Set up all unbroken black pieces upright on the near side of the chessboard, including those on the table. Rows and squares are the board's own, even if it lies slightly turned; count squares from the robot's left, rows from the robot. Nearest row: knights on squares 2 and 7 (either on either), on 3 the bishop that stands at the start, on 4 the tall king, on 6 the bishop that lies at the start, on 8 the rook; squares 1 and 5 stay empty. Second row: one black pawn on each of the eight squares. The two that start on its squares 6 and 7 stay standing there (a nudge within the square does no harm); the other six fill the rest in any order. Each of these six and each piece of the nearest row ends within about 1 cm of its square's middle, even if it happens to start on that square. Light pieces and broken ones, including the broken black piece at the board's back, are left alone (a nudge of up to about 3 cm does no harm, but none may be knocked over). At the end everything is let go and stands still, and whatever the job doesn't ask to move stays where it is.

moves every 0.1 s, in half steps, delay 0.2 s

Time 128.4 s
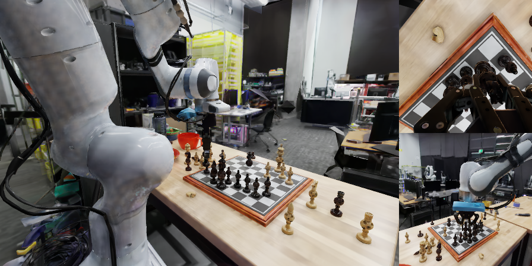C514 R508567426500600500505500600025e458450330

R501558499
R503538500
R503522500
R501512499
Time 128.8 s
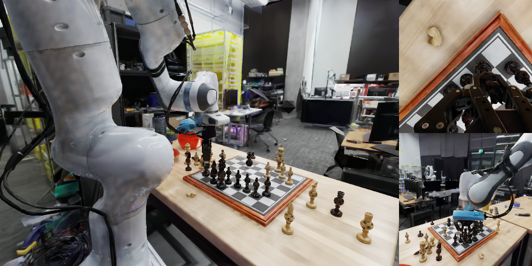C514 R508577425501600499505501600025e460449336

R501508499
R501506499
R500508497
R500510497
